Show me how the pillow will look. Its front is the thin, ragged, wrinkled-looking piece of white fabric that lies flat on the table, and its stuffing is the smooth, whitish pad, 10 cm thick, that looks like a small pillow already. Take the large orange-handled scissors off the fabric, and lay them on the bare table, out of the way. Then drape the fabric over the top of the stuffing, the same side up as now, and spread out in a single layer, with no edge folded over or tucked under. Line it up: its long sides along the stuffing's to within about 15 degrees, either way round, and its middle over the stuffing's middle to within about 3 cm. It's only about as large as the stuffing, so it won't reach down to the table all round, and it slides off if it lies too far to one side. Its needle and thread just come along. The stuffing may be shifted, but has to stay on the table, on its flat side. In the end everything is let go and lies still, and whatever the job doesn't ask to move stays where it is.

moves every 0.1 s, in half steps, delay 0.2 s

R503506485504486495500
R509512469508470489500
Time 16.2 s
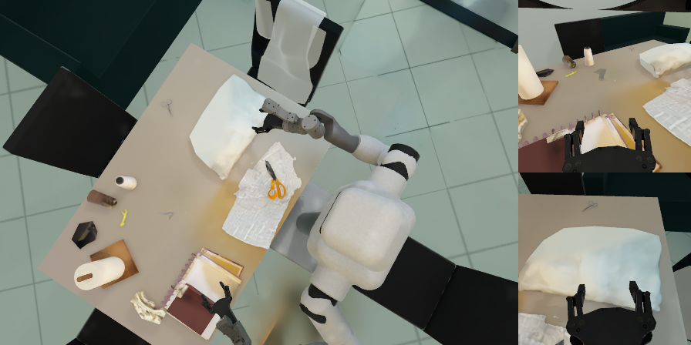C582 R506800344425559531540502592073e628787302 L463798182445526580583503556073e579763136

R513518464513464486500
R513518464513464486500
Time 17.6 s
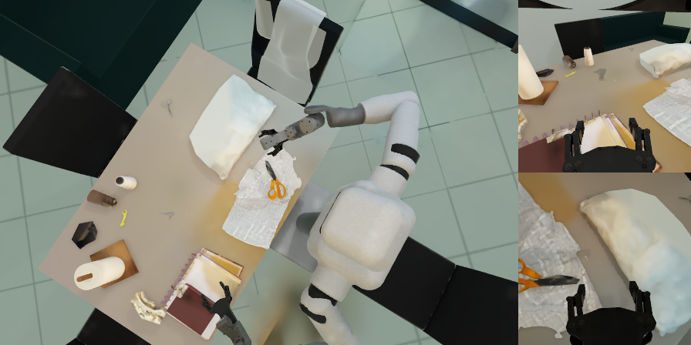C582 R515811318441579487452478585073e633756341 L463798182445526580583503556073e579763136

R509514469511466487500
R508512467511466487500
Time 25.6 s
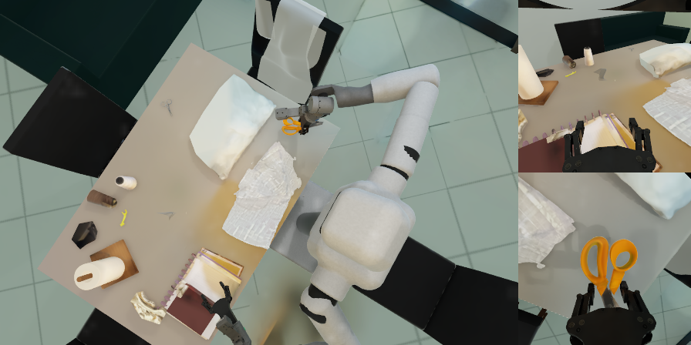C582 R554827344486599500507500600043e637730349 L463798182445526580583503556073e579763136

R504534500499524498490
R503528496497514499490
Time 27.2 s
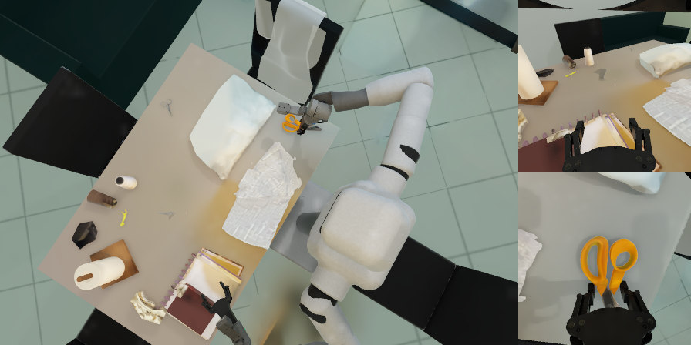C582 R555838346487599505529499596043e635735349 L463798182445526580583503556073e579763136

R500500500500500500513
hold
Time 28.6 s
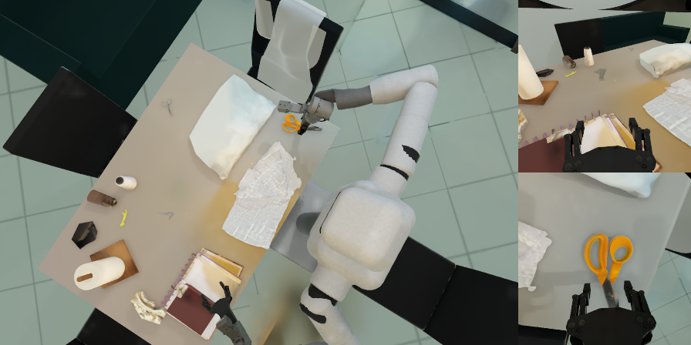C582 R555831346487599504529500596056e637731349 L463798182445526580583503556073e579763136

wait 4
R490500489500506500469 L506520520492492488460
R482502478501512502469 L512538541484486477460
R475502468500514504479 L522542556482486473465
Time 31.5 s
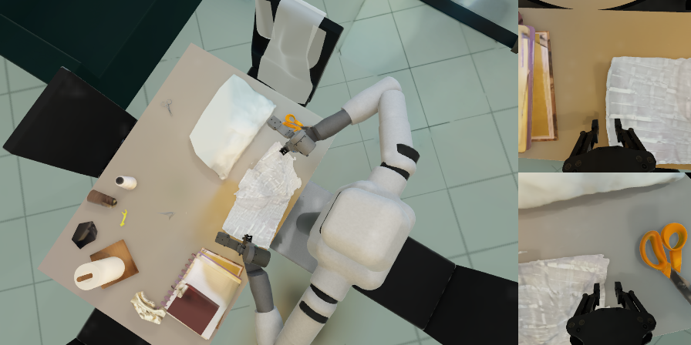C582 R537832322484598516570500571025e616750349 L491832221477597511538498593027e519763136

R495500496 L502502504
R497502495
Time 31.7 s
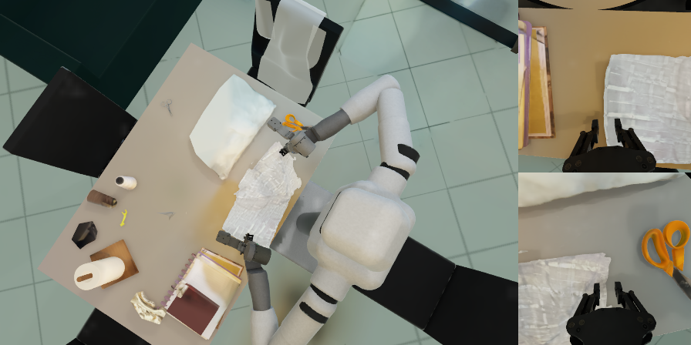C582 R537832322484597516571500571025e615749350 L493832221479597509537499593027e514760137

Le490494503
Le490494503
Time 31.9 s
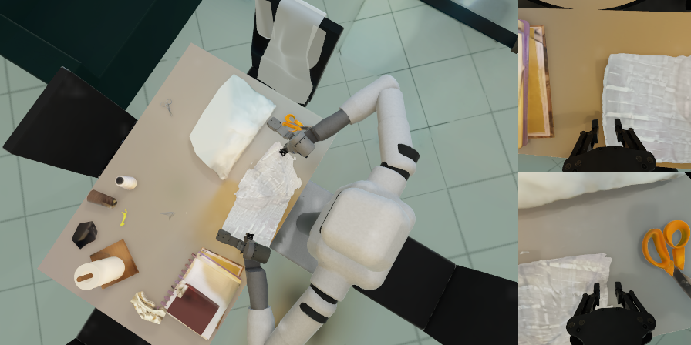C582 R536832321484597516571500571025e615749350 L493832222479597509537499593027e512759138

hold
hold
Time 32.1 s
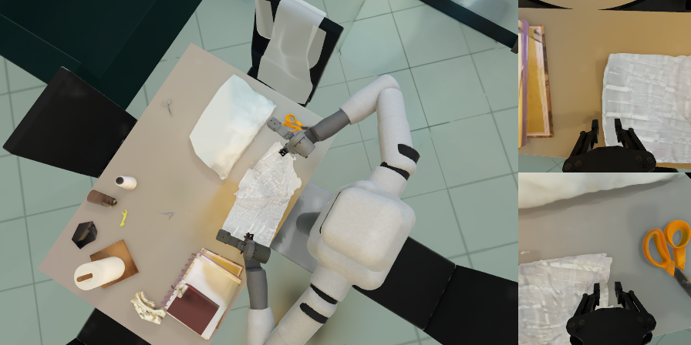C582 R536832321484597516571500571025e615749350 L492832222479597509537500593027e511758138

hold
hold
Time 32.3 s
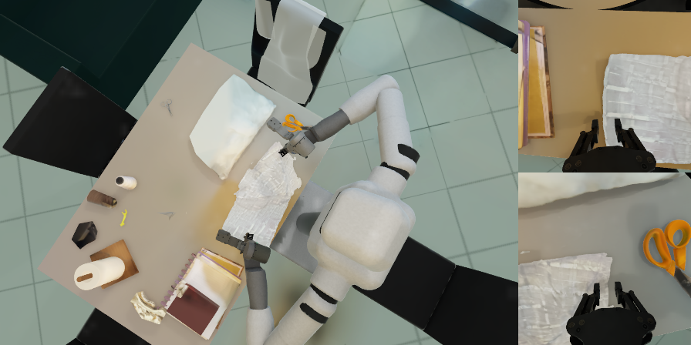C582 R536832321484598516571500571025e615749350 L492832222479597509537499593027e511758138

R501510502 L502510499
R500518504 L502518499
R503520505 L504520498
R504518503 L506516499499502498500e487492505
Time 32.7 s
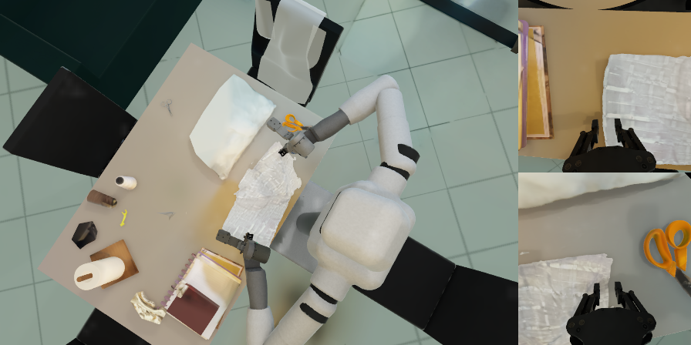C582 R536833322484597516571500570025e615749350 L492834221479597509537500593027e511759138

R503512501e494490505 L504510500e482486505
R502512499e489488505 L497508499
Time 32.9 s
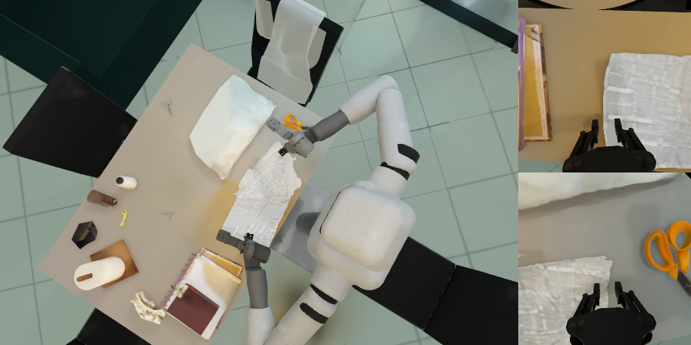C582 R536835322484597516571500570025e614749350 L493836222480598509537499593027e511758138

R499510503 L500510500
R501512502 L500512500
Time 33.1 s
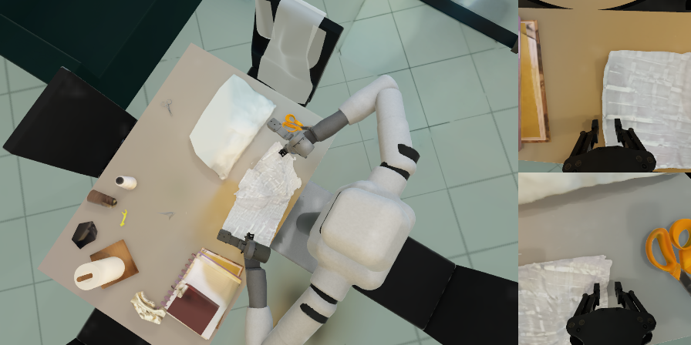C582 R536837322484598515571500571025e614749350 L493836221480598509538500593027e510757138

R500510500 L501512502
R500506500 L502508499e490492503
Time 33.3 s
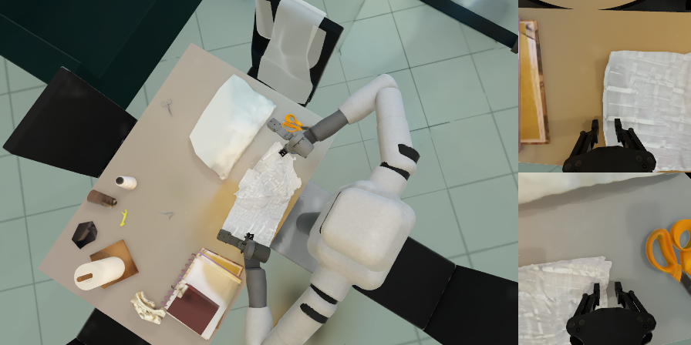C582 R536837322484597516571500571025e613749350 L493837221479597509538500593027e510758138

Le489490501
hold
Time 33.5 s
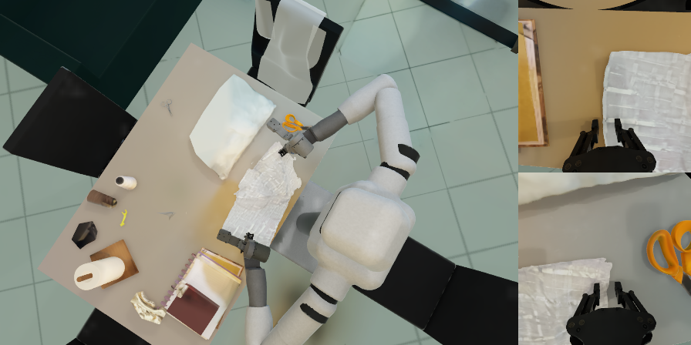C582 R536838322484597516571500571025e613749350 L493838222479597509537499593026e509757139

hold
hold
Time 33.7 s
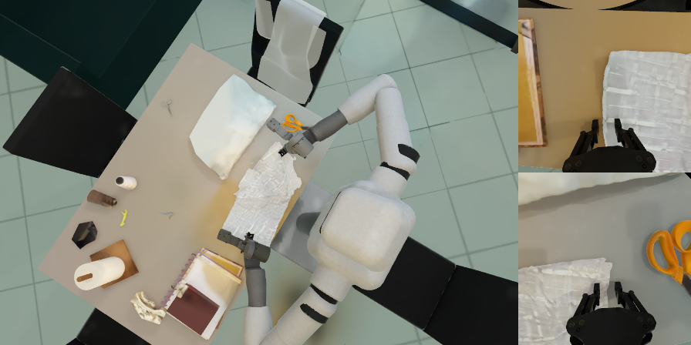C582 R536838322484597516571500571025e613749350 L493838222479597509538499593026e508757139

hold
R502502499500500500475 L500500500500500500474
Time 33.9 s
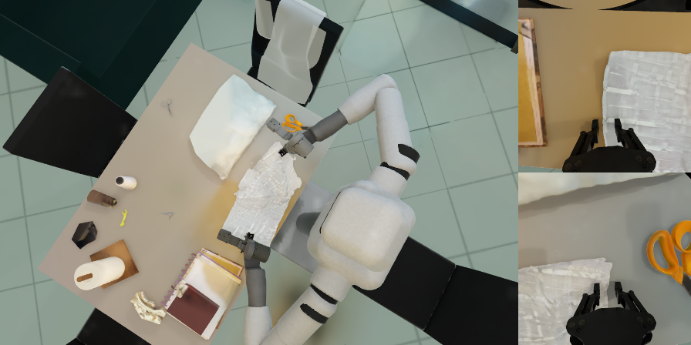C582 R536838322484597516571500571025e613749350 L493838222479597509538499593026e508757139

R502500499500500500475 L500500500500500500474
R500500500500500500486 L500500500500500500486
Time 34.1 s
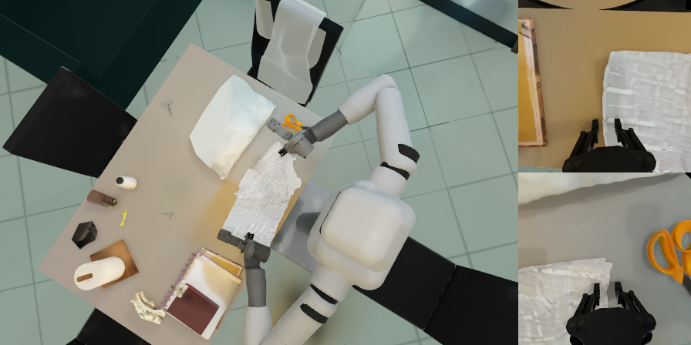C582 R536838322484597516571500571014e613749350 L493838222479597509538499593015e508757139

R498498501500500500492 L500500500500500500493
R500498500500500500492 L500500500500500500493
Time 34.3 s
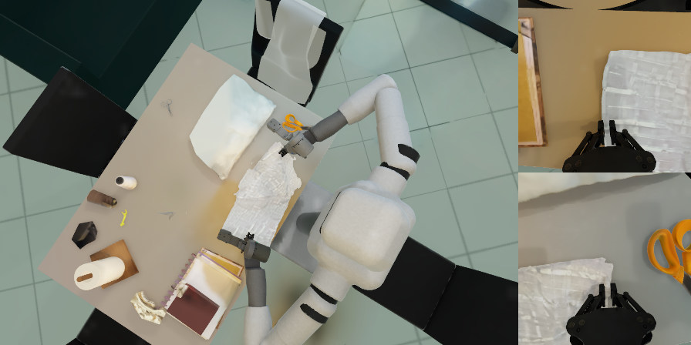C582 R537838322484598516571500571009e613749350 L493838222479597509538500593009e508757139

R500500500501500502492 L500500500500500500493
hold
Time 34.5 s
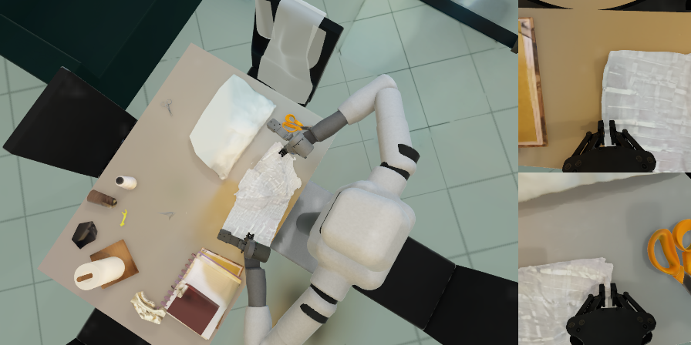C582 R537838322484598516571500571009e613749350 L493838222479597509538500593009e508757139

hold
hold
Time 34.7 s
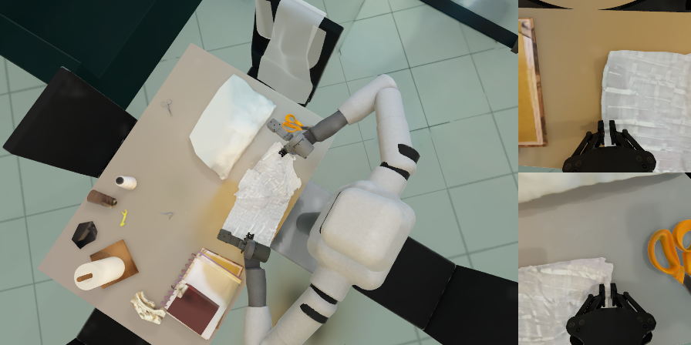C582 R536838322484597516571500571009e613749350 L493838221479597509538500593009e508757139

hold
R497478499496502505492 L498478505507500496493
R494458496489502510492 L498456510515498494493
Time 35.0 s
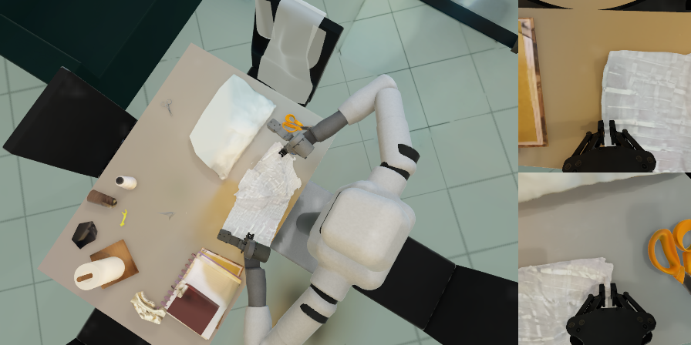C582 R536838322484597516571500571009e614749350 L493838221479597509538500593009e508756138

R485442497484502517492 L488440520524500494493
R483436498480502522492 L488438524527502491493
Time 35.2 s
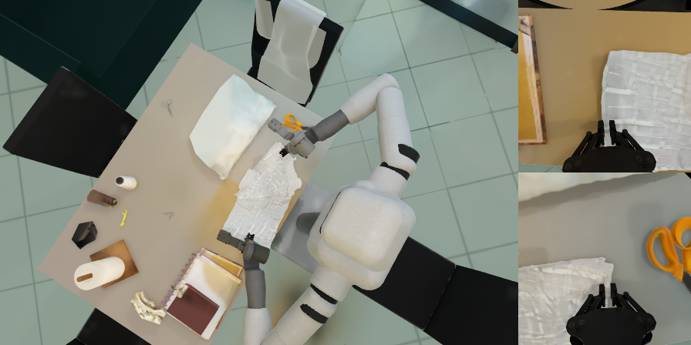C582 R537835321481597512571505570009e616746351 L493835222482597513537494593009e508752136

R482430500480502526492 L476430524528504493493
R483426511482504527492 L469426523530504493493
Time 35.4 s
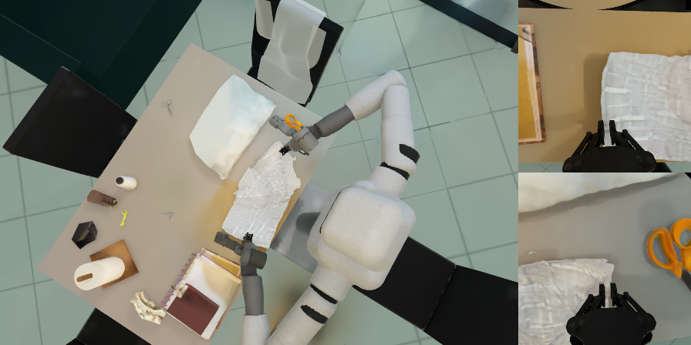C582 R535829320474596504571516569009e622742351 L493829225487596523536483592009e507744133

R482422518484506526492 L463424524529506496493
R482418525485506528492 L460422523528506497493
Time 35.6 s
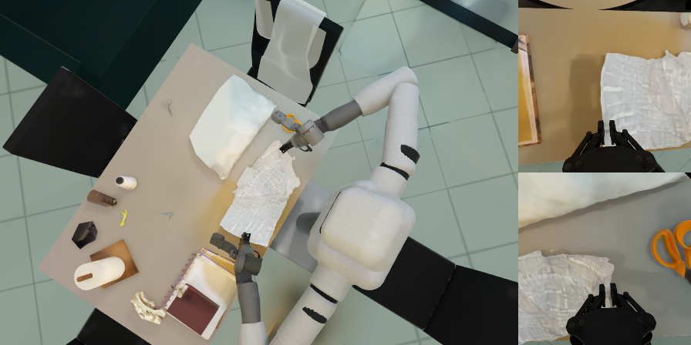C582 R533822320464593498570528566009e628736351 L490821228491593535537471588009e507735130

R476418532491504522492 L454424528521504502493
R474422538499504516492 L451428532514504506493
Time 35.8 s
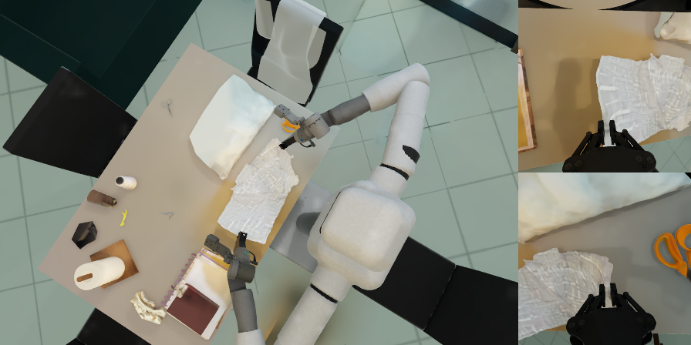C582 R531813322455589493568539562009e634731351 L488813231494589545538460583009e508727129

R467420537500502518492 L457428543516504505493
R470422538498502519492 L453426544516504505493
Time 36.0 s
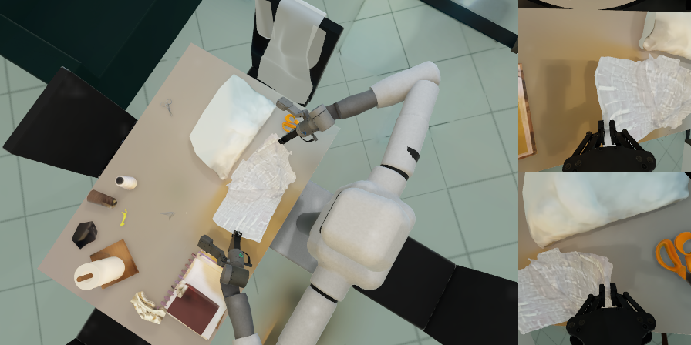C582 R529806325450586492566544561009e637727350 L483807234493587549540457581009e508724128

R482454527499502512492 L471454526511502503493
R493484513 L485482510
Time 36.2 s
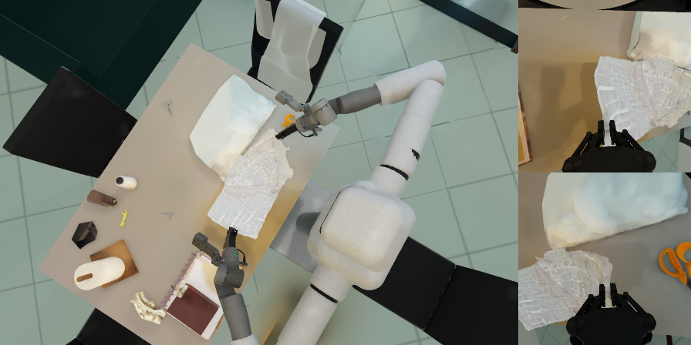C582 R526798328445583491563549560009e639724349 L479799238493584554541453578009e508725129

hold
hold
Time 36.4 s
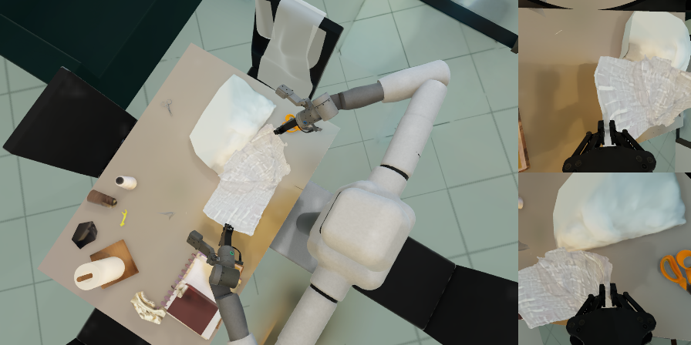C582 R525796330443582492563549560009e640723349 L477797239493582556542452577009e507726129

hold
hold
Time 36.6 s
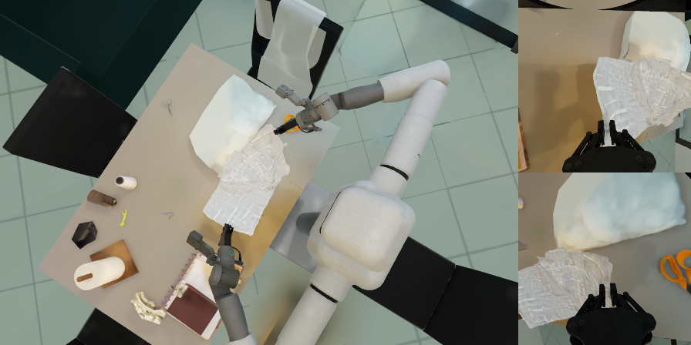C582 R525796330443582492563549560009e640723349 L477797239492582556542452577009e507726129

hold
hold
